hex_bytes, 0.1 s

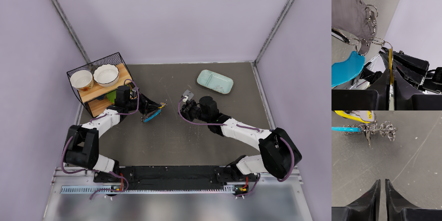R 50 823 452, -76 40 52, 58 3 82, 9. L -62 791 473, 83 41 39, 25 -88 39, 4. Camera 960, -3 87 49, 100 3 0

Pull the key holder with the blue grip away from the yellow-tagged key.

7FC8017FC800800800E75800800800800800800FFB
